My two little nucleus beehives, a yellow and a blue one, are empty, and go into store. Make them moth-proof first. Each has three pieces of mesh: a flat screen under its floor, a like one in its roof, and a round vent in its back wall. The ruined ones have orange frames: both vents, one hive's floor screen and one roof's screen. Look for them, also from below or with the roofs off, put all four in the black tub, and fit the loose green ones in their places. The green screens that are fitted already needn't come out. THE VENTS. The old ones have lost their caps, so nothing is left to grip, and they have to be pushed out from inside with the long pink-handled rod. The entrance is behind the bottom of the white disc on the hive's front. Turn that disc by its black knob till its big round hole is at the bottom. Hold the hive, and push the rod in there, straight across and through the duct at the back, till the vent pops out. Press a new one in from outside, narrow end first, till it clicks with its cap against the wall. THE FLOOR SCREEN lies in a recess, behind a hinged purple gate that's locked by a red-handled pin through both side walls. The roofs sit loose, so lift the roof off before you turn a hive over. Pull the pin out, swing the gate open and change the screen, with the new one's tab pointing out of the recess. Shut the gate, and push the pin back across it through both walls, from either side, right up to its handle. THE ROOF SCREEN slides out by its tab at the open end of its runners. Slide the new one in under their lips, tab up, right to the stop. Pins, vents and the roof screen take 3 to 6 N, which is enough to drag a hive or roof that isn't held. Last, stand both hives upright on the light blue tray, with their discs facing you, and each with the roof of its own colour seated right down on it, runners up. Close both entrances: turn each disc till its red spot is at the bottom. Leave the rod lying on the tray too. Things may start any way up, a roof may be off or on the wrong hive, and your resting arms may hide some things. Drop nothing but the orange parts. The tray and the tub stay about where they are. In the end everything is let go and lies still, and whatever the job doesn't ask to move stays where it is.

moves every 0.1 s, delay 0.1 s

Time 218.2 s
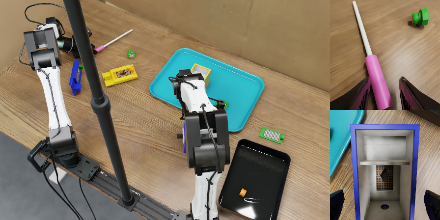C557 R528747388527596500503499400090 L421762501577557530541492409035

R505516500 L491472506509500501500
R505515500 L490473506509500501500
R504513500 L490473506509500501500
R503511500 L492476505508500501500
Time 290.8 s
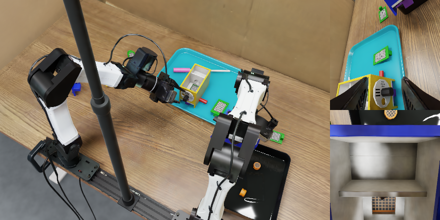C557 R557738380500600496452497412070 L512735417585553493458558430040

L486495529487477506500
L486494529487477505500
L486494528488476505500
L485494528488476505500
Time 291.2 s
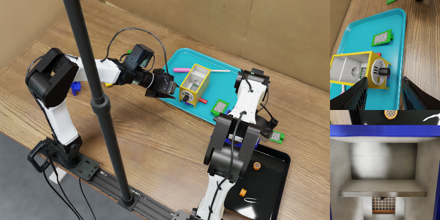C557 R557738380500600496452497412070 L507737423580560502470543415040

L485497528488476506505
L485499529488475506505
L485502528488475506500
L484506528487474506500
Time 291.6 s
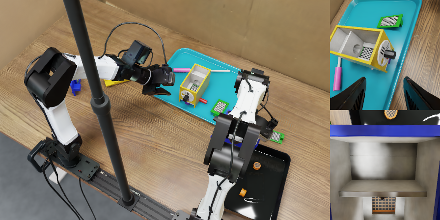C557 R557738380500600496452497412070 L502738429573568512490527404044

L483506528487474506500
L483507529487474506500
L483507529488474506500
L483507528489474506500
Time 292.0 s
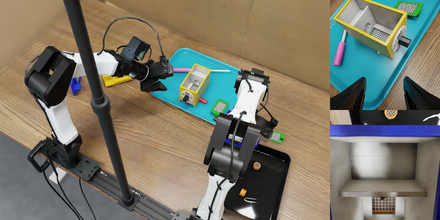C557 R557738380500600496452497412070 L497739435566573518510515402044

L482506528490473505500
L482506528490473505500
L481507528490472505500
L481507528491472505500
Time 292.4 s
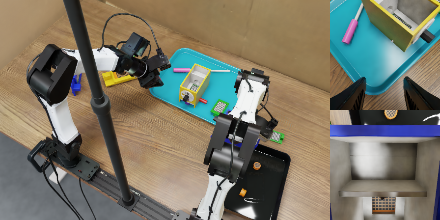C557 R557738380500600496452497412070 L493741441556579525533506406044

L480507528491472505505
L480506529492472505505
L479506529493472505500
L479506528493471505500
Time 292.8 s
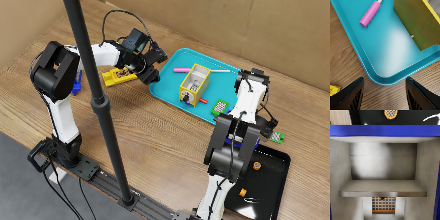C557 R557738380500600496452497412070 L488742447546584530556499417049

L478507528493471505500
L479507529494471504500
L478507529495471504500
L477507528496471504500
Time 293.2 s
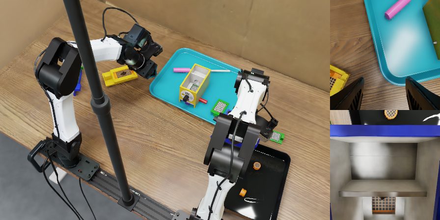C557 R557738380500600496452497412070 L482744455533588534578495437049

L477506527496470505500
L477506527497470505500
L477506528498470505500
L475507528498470505500
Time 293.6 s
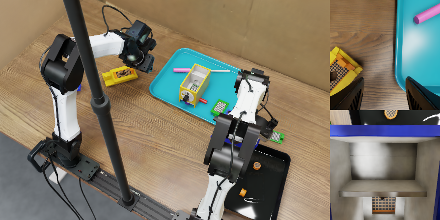C557 R557738380500600496452497412070 L478745460522591536590496457049

L474507528499470505500
L475507528500470505500
L475506528501470505500
L474506528501470505500
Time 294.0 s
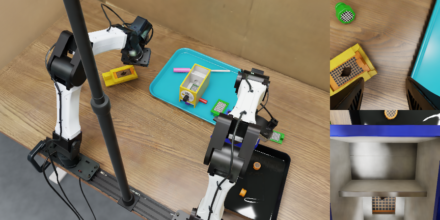C557 R557738380500600496452497412070 L472747468507592538599498487049

L473507527502470506500
L473507528502470506500
L473507527503470506500
L473507528504470506500
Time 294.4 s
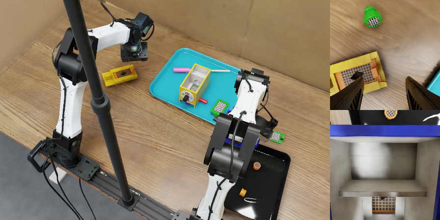C557 R557738380500600496452497412070 L467748475493592538599502514049

L475508528505474505500
L479510528505478504500
L482509521504484504500
L488509517503489503500
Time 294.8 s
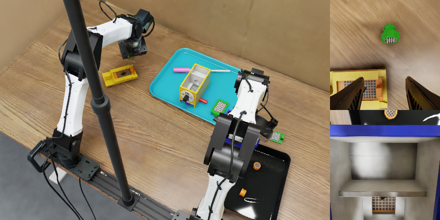C557 R557738380500600496452497412070 L463750482484591538594502533049

L493507515503494502500
L496507515503496501500
L496507514503497501500
L496508514503497501500
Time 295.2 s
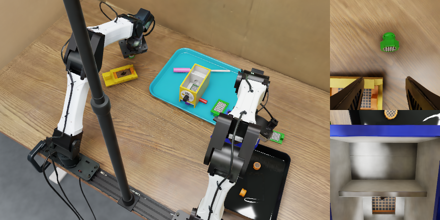C557 R557738380500600496452497412070 L463751485484590540592500538049

L495507512502497502500
L495508511501499503500
L495509512501501504500
L495508511501501504500
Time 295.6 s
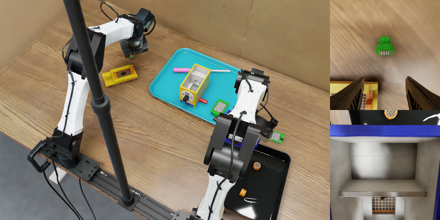C557 R557738380500600496452497412070 L465752487485589542592498539049

L494507508500501504500
L492506507500501504500
L493505507500500504500
L492505506500500504500
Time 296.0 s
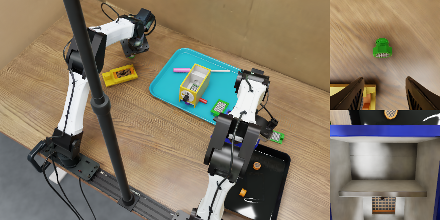C557 R557738380500600496452497412070 L465753488485589543593498538049

L492505506500500504500
L492505503500500504500
L494503503
L497501502
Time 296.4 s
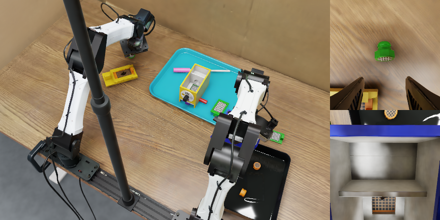C557 R557738380500600496452497412070 L463754489483589543593500538049

hold
hold
hold
hold
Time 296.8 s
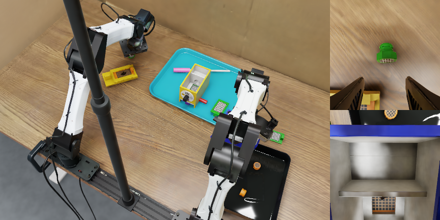C557 R557738380500600496452497412070 L463754490482588543593501537049

L500502502500499499500
L499505504500497499500
L498511508500497499500
L497516510500496499500
L496518509500497500500
L496516508
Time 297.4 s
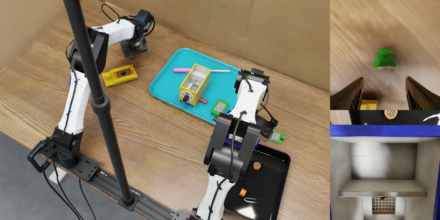C557 R557738380500600496452497412070 L462758492481588543592501539049

L497512506
L498507505
L499506504
L499506504
